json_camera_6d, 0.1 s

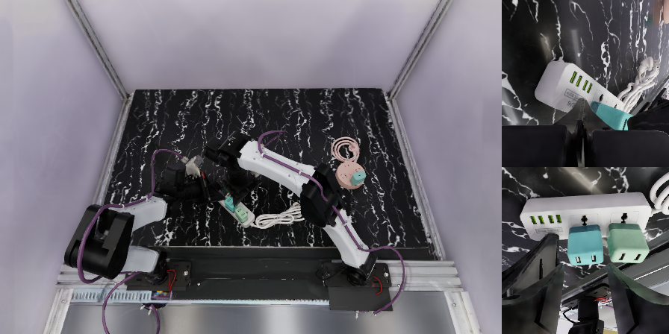R -60 97 931, 3 50 86, 68 62 -39, 48. L -102 99 991, 72 -11 69, 65 -26 -71, 0. Camera 955, -2 -50 -87
{"right": {"position": [-0.060, 0.097, 0.931], "rotation": [0.733, -0.600, 0.319, 0.679, 0.623, -0.388], "gripper": 0.048}, "left": {"position": [-0.102, 0.099, 0.991], "rotation": [-0.254, -0.960, 0.117, 0.649, -0.259, -0.715], "gripper": 0.000}}

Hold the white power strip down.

{"right": {"position": [-0.062, 0.107, 0.949], "rotation": [0.716, -0.618, 0.326, 0.698, 0.609, -0.378], "gripper": 0.047}, "left": {"position": [-0.106, 0.100, 1.004], "rotation": [-0.267, -0.958, 0.100, 0.672, -0.260, -0.694], "gripper": 0.000}}
